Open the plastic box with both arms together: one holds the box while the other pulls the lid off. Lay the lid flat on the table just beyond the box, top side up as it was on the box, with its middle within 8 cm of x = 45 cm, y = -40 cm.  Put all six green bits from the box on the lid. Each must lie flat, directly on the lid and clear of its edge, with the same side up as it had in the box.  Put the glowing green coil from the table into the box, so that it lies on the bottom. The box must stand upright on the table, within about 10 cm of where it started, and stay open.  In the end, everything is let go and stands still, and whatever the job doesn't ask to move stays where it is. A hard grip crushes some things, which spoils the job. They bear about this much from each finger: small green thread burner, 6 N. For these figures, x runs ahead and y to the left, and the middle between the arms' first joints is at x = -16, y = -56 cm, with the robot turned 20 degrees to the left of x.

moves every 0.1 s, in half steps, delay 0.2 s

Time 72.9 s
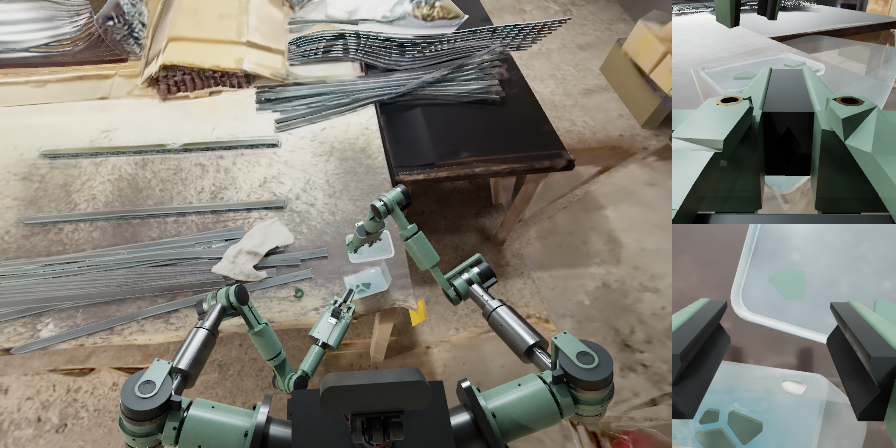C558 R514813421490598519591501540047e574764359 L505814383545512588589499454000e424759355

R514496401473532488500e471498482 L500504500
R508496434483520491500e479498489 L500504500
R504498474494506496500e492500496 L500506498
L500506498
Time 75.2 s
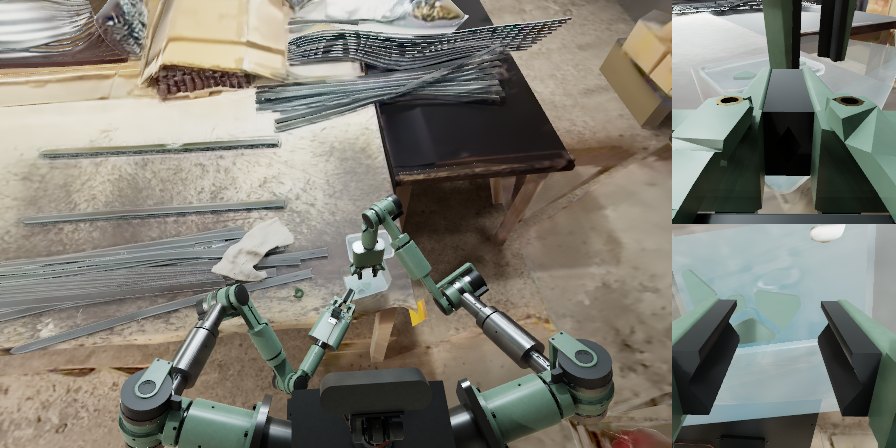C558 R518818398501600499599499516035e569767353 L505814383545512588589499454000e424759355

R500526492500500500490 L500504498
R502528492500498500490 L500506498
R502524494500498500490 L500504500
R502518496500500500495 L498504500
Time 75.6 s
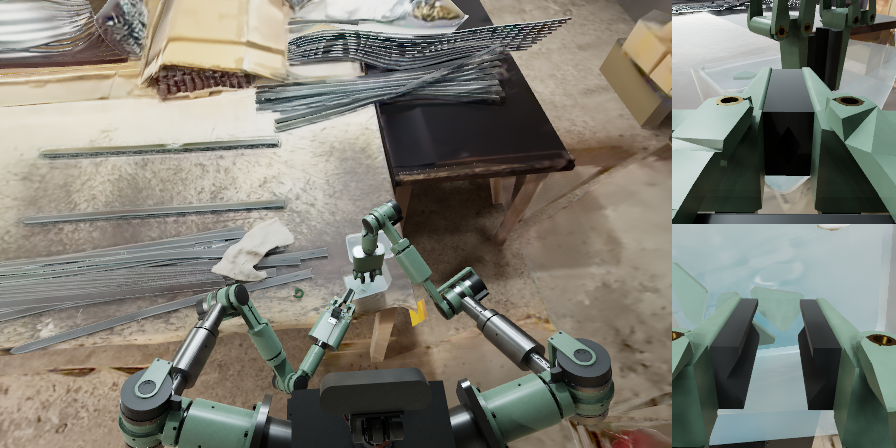C558 R518823396501600498599499516019e570769351 L505814383545512588589499454000e424759355

R500518498500500500494e514506503 L500506498
R500516500500500500495e512504505 L500504498
R502512500500500500495 L500504498
R500512500 L500506500
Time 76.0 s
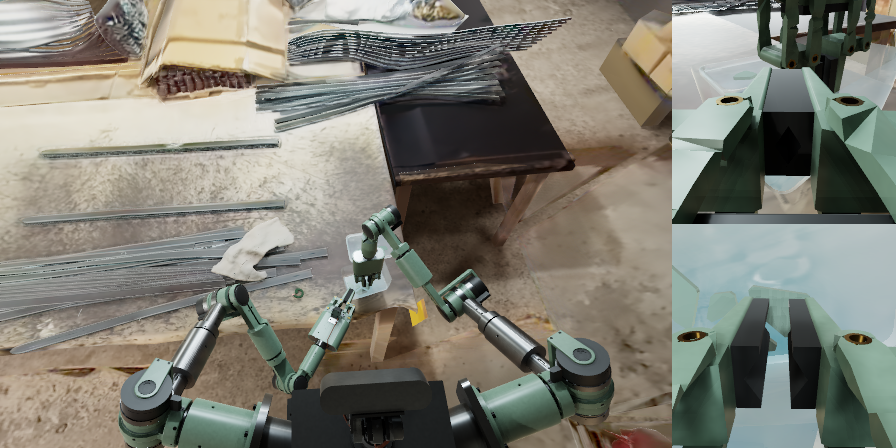C558 R518827395501600499599499517005e572771350 L505814383545512588589499454000e424759355

R500512500 L500504500
R502510500 L500504498
R500510500 L500504498
R497506510 L500504500
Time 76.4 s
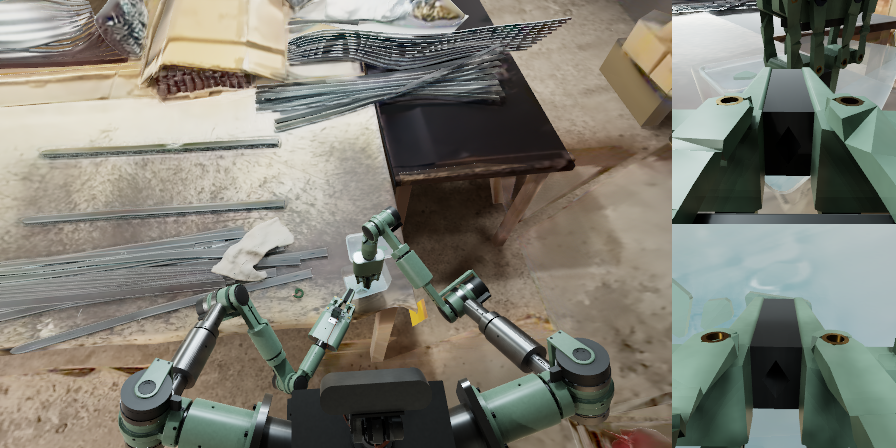C558 R518830396501600499599499516000e572772350 L505814383545512588589499454000e424759355

R495502520 L500506500
R495500512 L498506498
R495500512 L500504498
R495502518 L500504500
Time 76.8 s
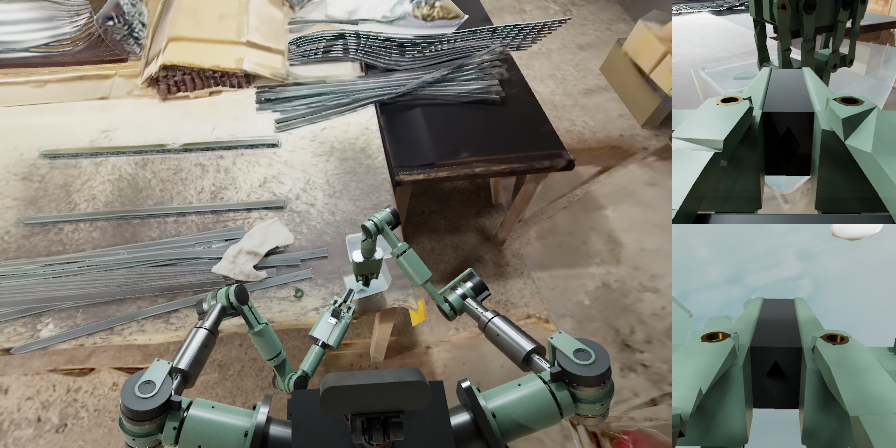C558 R517831398501600498599500516000e572771351 L505814383545512588589499454000e424759355

R495500516 L500506498
R495500514 L500504498
R495500514 L500504498
R495500514 L500504500
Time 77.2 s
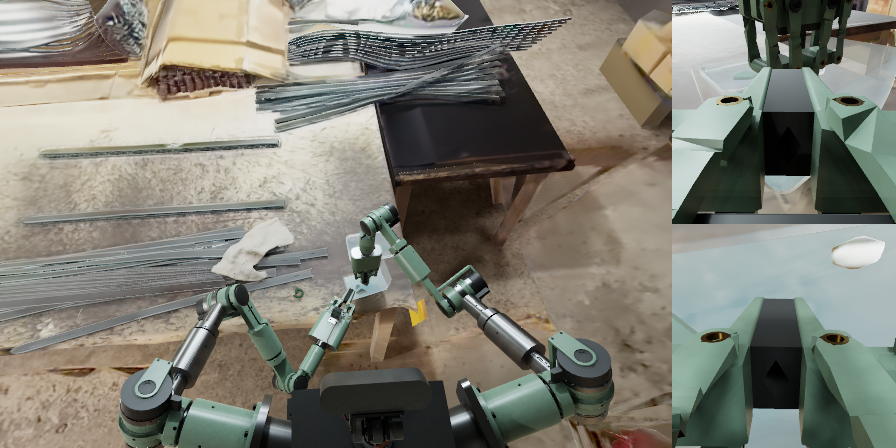C558 R516831401501600498599500516000e571769353 L505814383545512588589499454000e424759355

R497500510 L498506500
R500490506 L500506498
R500480502 L500504498
R498486498500500500540 L500504498
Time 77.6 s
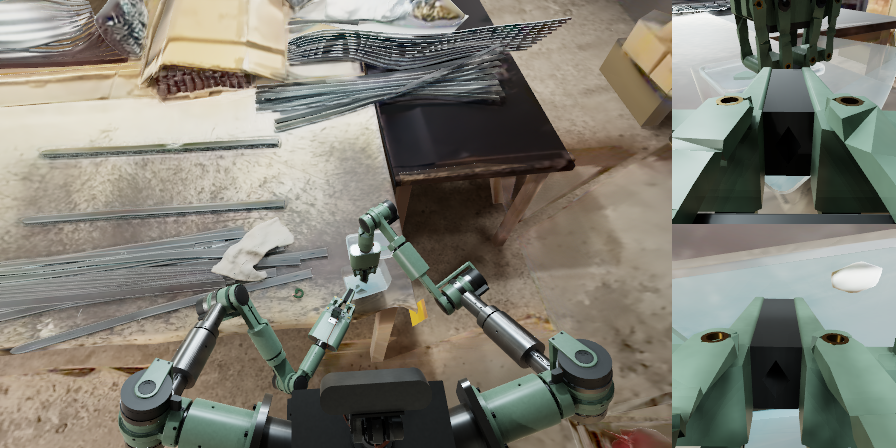C558 R516831403501600498599499516000e570767354 L505814383545512588589499454000e424759355

R498496496500500500540 L500504500
R498498494500500500536 L500504500
R500498496500500500517 L500506498
R500502498500498500505 L500504498
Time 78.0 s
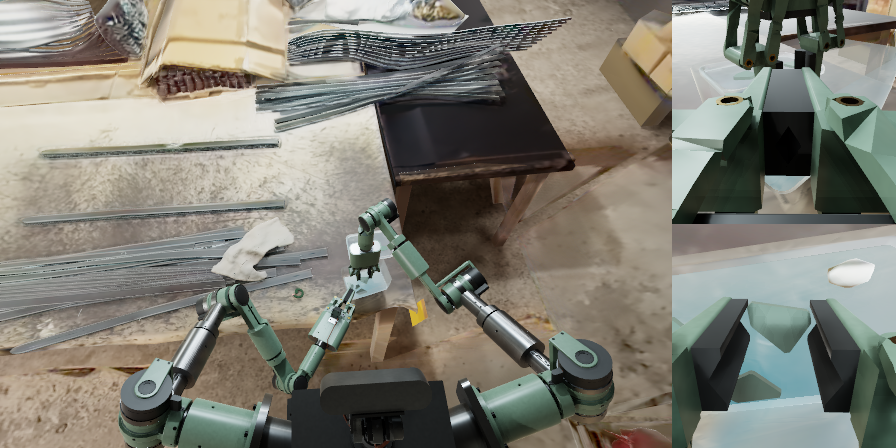C558 R516828403501600499599499516034e570766354 L505814383545512588589499454000e424759355

R500504498 L500504498
R500506498 L500506500
R500506500 L500504500
R500506500 L498504498
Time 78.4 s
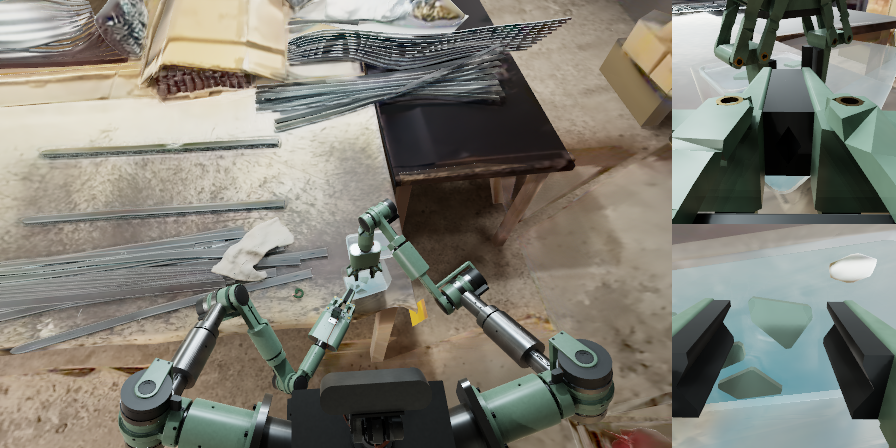C558 R516829402501600499599499517044e570766354 L505814383545512588589499454000e424759355

R500504500 L500506498
R500504500 L500504500
R500504500 L500504498
R500506500 L500506498
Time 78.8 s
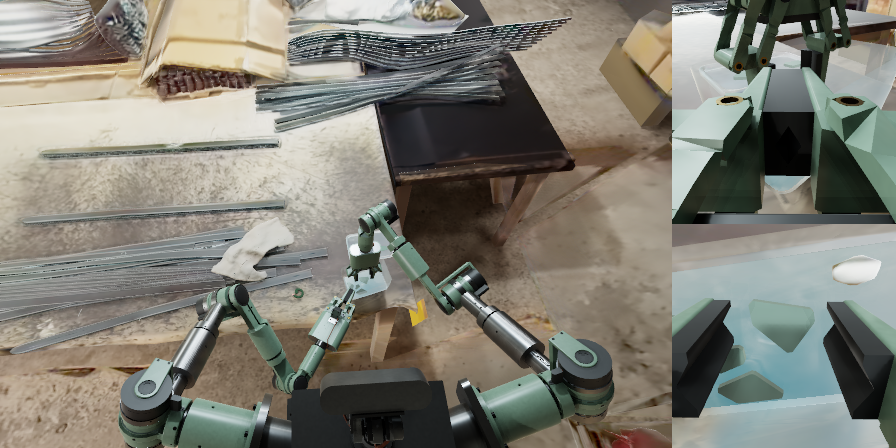C558 R515829402501600499599499517044e570767354 L505814383545512588589499454000e424759355

R500506500 L500504500
L498504500
L500504498
L500504498
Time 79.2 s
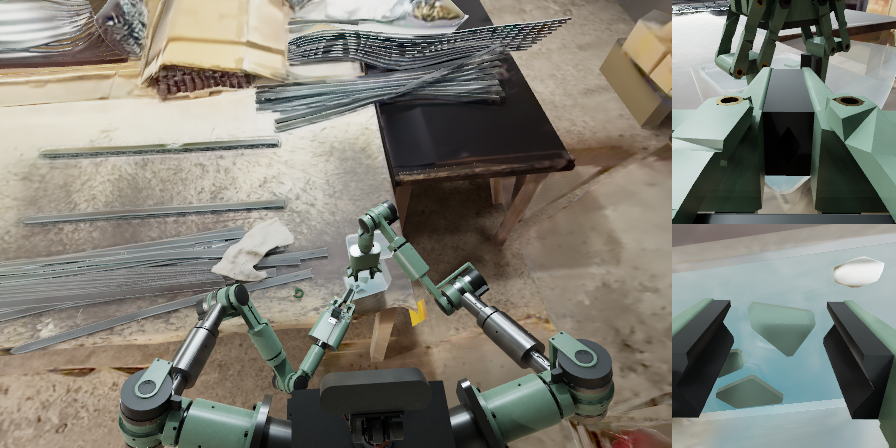C558 R515830402501600499599499517044e570767354 L505814383545512588589499454000e424759355

L500504500
L500504500
L500506498
L500504498
L500504498
L500506498
L500506500
L500504500
L500504498
L500504498
L500504498
R502500498 L498506500
R502500496 L498506500
R502502498 L500504498
R500504498 L500504498
R500510498 L500504500
R500514500 L500504500
